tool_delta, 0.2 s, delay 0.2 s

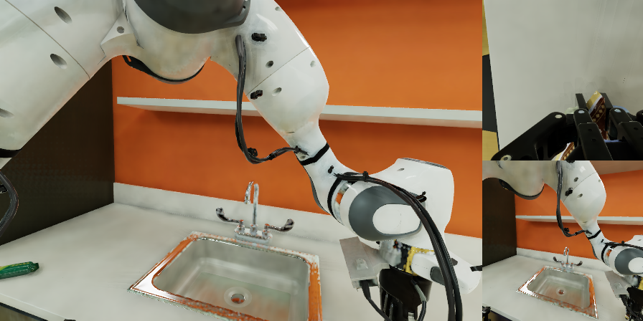R 305 390 376, 1 100 0, 24 0 97, 18. Camera 441, 1 16 99, 100 -6 0

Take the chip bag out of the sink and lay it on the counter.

R489507510499501498482
